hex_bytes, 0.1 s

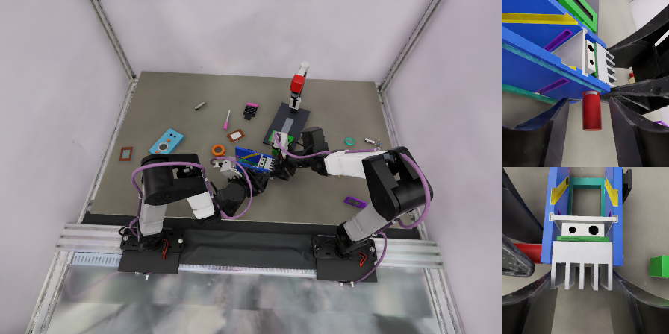R 92 819 454, -82 53 21, 28 5 96, 50. L 49 810 415, 48 18 86, 62 -76 -19, 45. Camera 869, 1 87 49, 100 -2 0

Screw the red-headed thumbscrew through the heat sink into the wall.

80080080080080080099E80080080080080080095C
